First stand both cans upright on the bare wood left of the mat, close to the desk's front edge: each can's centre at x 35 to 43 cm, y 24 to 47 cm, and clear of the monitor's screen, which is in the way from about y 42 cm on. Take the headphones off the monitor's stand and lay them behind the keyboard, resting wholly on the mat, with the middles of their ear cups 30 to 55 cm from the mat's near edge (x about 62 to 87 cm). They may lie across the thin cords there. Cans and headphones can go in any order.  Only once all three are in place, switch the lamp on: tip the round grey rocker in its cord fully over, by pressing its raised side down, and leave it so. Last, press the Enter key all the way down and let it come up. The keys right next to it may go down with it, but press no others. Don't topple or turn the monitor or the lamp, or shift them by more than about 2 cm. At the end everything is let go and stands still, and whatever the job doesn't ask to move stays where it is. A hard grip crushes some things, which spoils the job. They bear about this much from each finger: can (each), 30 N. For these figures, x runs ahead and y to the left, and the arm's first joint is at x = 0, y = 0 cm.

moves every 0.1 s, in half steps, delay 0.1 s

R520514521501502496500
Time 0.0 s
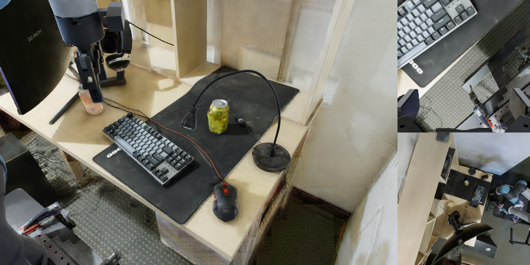C541 R446575377499600500520500402085

R540526543501504489500
R568546574500506483500
R579556587502508480500
R588566597501510478500
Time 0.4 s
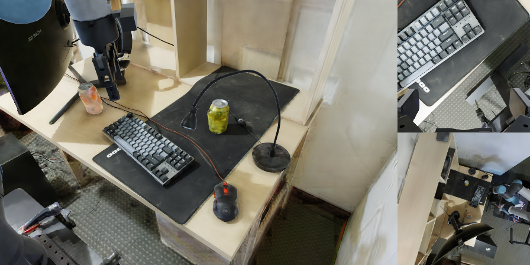C541 R453578384506600501518500402085

R588566597501510478500
R588568597501510478500
R588566597501510478500
R588564597501510478500
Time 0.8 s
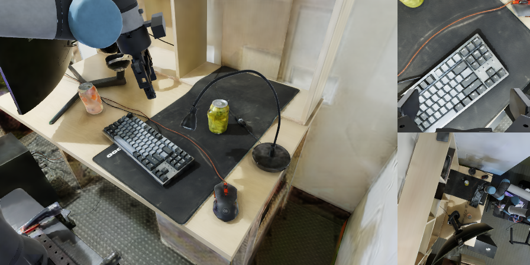C541 R471591404522598502511499401085

R591562598501508478500
R591564598501508478500
R591564598500510477500
R588564597500510477500
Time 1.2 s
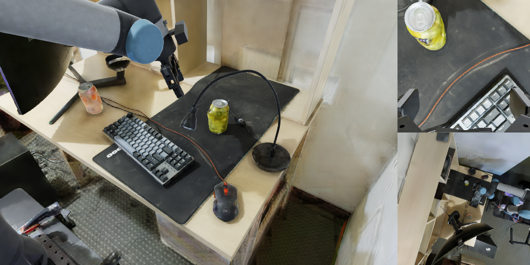C541 R488602422536593501505499400085

R588564597501510478500
R572554581502506482500
R558544565502506487500
R528524533499504492500
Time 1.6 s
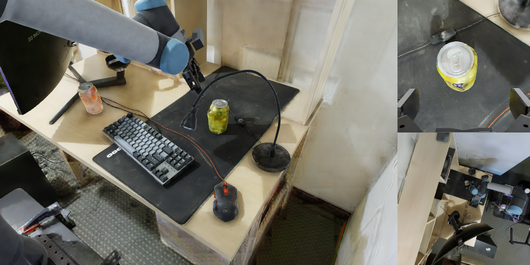C541 R503612439548588500500500400085

R511512513
R497504499
R499504498
R499504498
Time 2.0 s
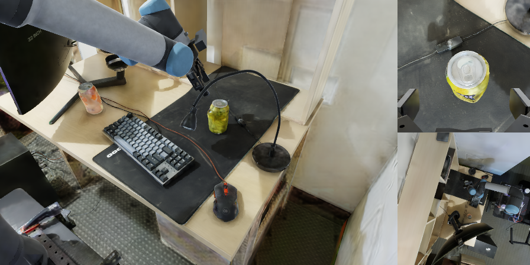C541 R506614442550586499498500400085

R499504498
R499504498
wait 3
R512522498
R524542496
R534558495
R536562494
R533556497
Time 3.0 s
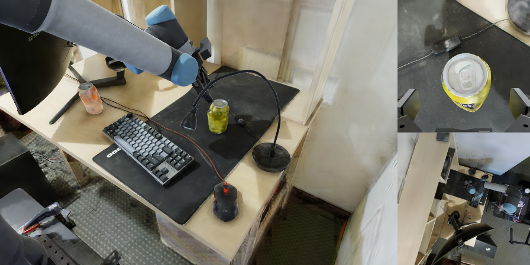C541 R510622441550587499498500400085

R529550498
R525542500
R525540500
R518522502
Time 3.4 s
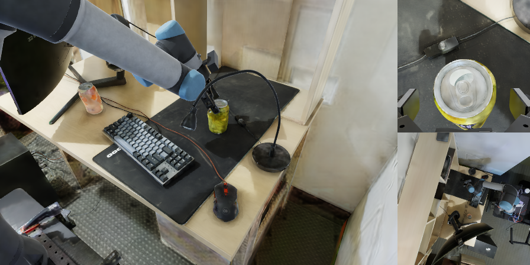C541 R515631440550587498498499400085

R510508503
R503496503502498499476
R503498501502498499476
R503498501502500499478
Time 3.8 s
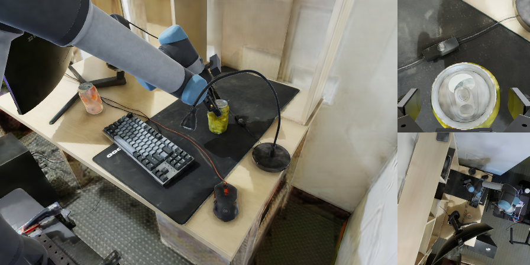C541 R517633441550587499499500400075

R503496501500500500494
R494466500
R487438498
R480416498
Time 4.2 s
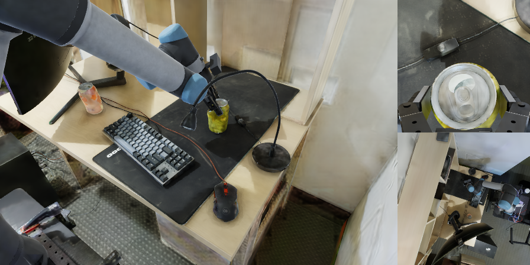C541 R516631440550587499499499400061

R482418498
R487444500
R496472501
R501492504
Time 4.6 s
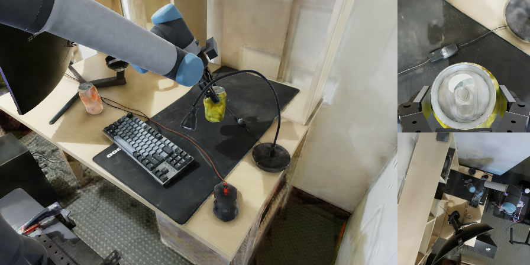C541 R513619440549587499499499400061

R501492502
R501494502
R501494502
R501496502
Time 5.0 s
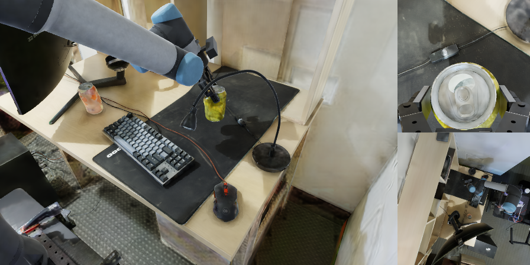C541 R513619440550587499499499400061

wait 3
R470498498502492499500
R440498493502482499500
R399498488500470500500
R378500485500462500500
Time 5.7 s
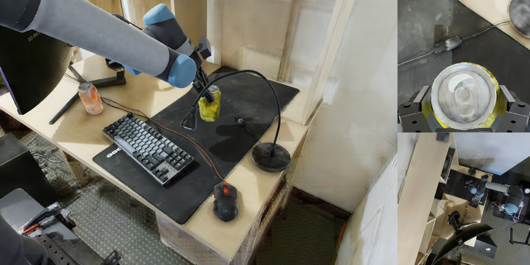C541 R509618440550587502504500400061

R361502484500458500500
R359500485500458500500
R359500485498458501500
R358502481498456501500
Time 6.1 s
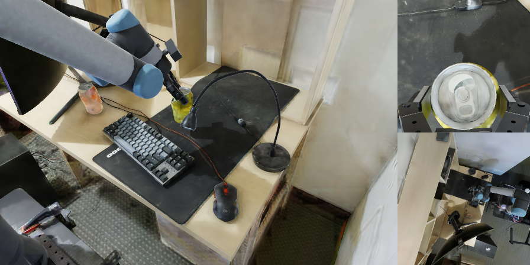C541 R482618437548587516531500405061

R361502482500456500500
R359502483500458500500
R359500483500458500500
R359502483500458500500
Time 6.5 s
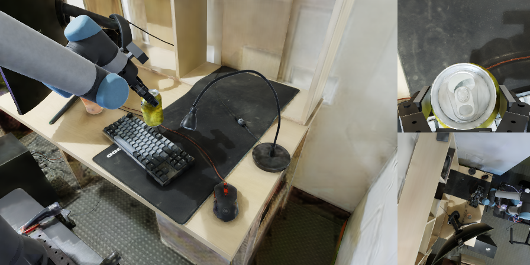C541 R457618434542587528555500417061

R359502483500456500500
R359502483500458500500
R358502481500458500500
R358502481500458500500
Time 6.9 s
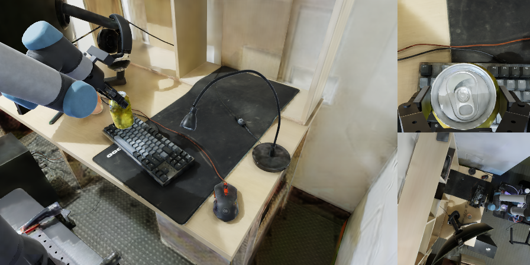C541 R431618431533586538576500435061

R360502480498456501500
R358502481498456501500
R387526484498466501500
R413550487500474500500
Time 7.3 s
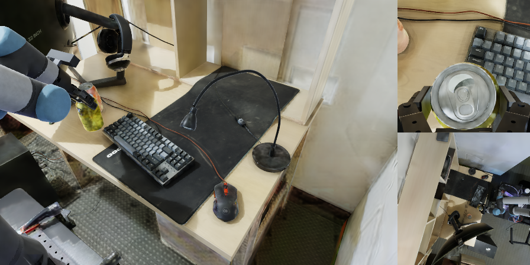C541 R409618428523587544589500454061

R459570493500488500500
R482574496498494501500
R499562496
R499548496
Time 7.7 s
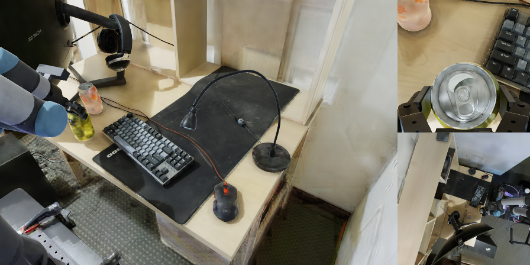C541 R398629427518586547593500464061

R499526496
R499514496
R499506496500500500524
R499506496500500500524
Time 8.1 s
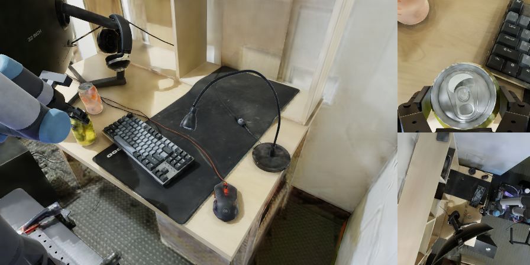C541 R398633427518586547593500464062

R499506496498500501522
R499506496498500501509
R499504498
hold
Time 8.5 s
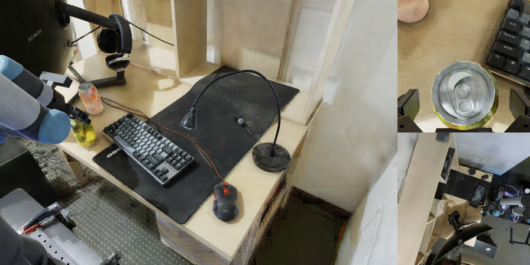C541 R398633426518587547593500464085

hold
hold
R500472500
R500442500
R501416515500490500500
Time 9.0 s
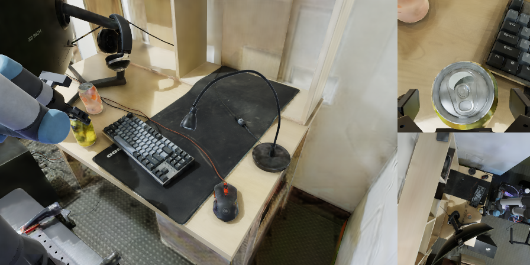C541 R398631426518587546593500464085

R499412528500480500500
R499438558503460501500
R496464575503446501500
R496486588502436499500
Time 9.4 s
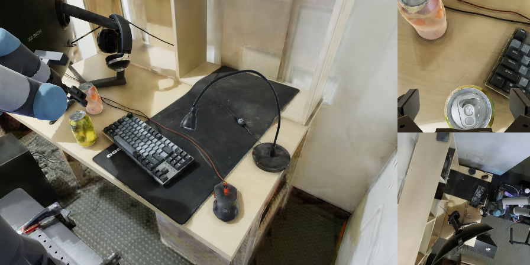C541 R397618432510587549598500480085

R494486589500434500500
R494488589500434500500
R495490590500434500500
R496492582502440499500
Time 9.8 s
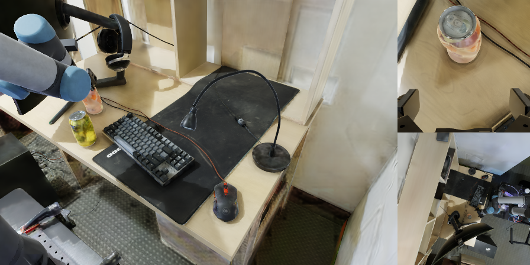C541 R396616448489587548598501522085

R497492577502444499500
R499494558500458500500
R498494545500468500500
R501498521500484500500
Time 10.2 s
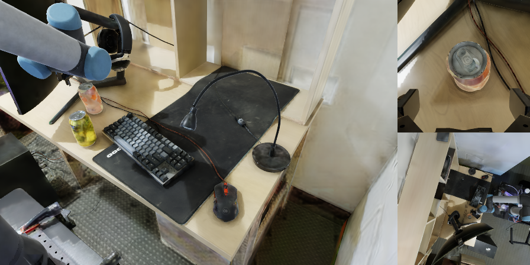C541 R395615461474587542585500552085

R501498510502494499500
hold
hold
hold
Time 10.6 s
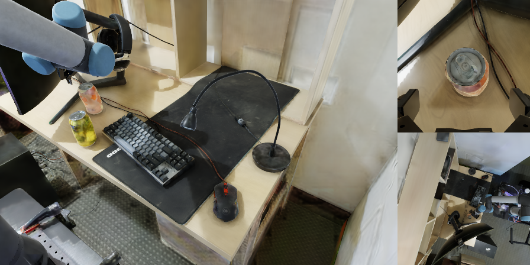C541 R395615463472587542583500556085

hold
R496520512
R489540523
R481558532
R478560535
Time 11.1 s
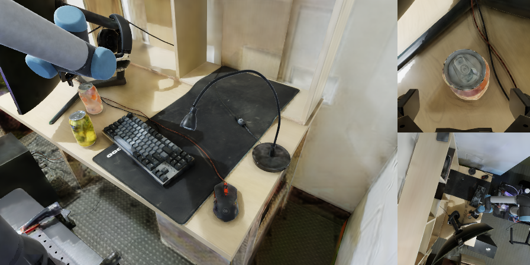C541 R394620465472587542583500556085

R481554532
R484548527
R486542522
R486540522
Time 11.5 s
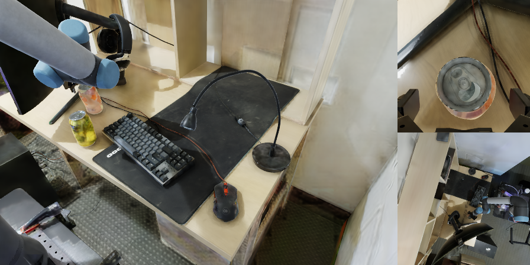C541 R390629470472587541583500556085

R492524513
R496510506
R499500503500500500477
R499500503500500500477
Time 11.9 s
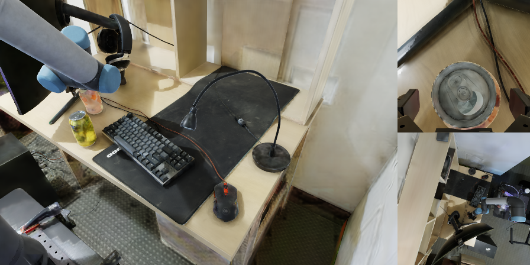C541 R389633472472587541583500556083

R498500501500500500480
hold
R497486492
R497470486
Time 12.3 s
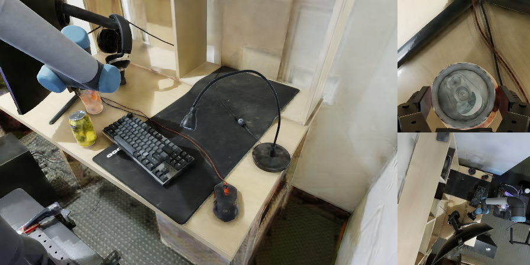C541 R389633472472587542583500556062

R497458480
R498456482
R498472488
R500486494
